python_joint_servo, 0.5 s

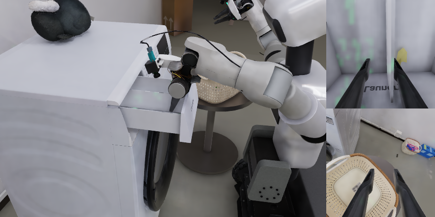R joints -124 -104 73 13 81 36 80, 213 -469 847, 82 -19 -55, 4 -92 38, 27. L joints -136 29 -127 34 -132 16 84, 358 159 802, 26 -2 -96, -13 -99 -1, 32. Camera 324 762 1190, 8 -83 -56, -100 -10 0
right.servo_j([-2.171, -1.811, 1.268, 0.230, 1.415, 0.624, 1.401])
right.gripper.move(0.027)
left.servo_j([-2.375, 0.514, -2.213, 0.598, -2.301, 0.274, 1.471])
left.gripper.move(0.032)

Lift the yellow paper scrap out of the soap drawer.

right.gripper.move(0.028)
left.servo_j([-2.352, 0.501, -2.221, 0.618, -2.302, 0.263, 1.490])
